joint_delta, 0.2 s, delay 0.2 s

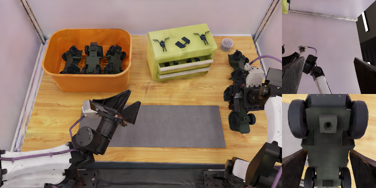R joints -21 70 55 -48 -22 -21, 260 -356 139, 52 18 -83, 14 -98 -13, 72. L joints -68 49 16 51 -43 -92, 196 64 306, 90 -40 20, -8 31 95, 85. Camera -183 21 969, 51 2 -86, 1 -100 -1

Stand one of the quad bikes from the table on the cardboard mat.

R563532620381418596459
